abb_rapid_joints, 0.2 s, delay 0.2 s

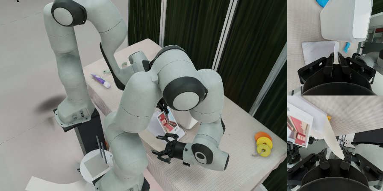R joints -12 16 -15 -155 36 100 -63, 186 -211 86, -42 84 -36, -78 -53 -33, 60. L joints -16 1 -28 -151 -108 158 2, 325 -88 117, 13 -64 -76, 15 -75 65, 14. Camera -205 -661 1092, 38 55 -74, 83 -56 1
T_ROB_R: MoveAbsJ [-12.3,16.2,-15.0,-154.6,36.1,100.4,-63.1], vmax, fine, tool0;
T_ROB_R: g_MoveTo 60.1;
T_ROB_L: MoveAbsJ [-16.2,1.4,-27.7,-151.2,-107.5,157.8,2.0], vmax, fine, tool0;
T_ROB_L: g_MoveTo 13.7;

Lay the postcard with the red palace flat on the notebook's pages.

T_ROB_R: g_MoveTo 59.7;
T_ROB_L: MoveAbsJ [-15.6,3.3,-26.8,-151.7,-110.8,157.2,7.6], vmax, fine, tool0;
T_ROB_L: g_MoveTo 33.9;
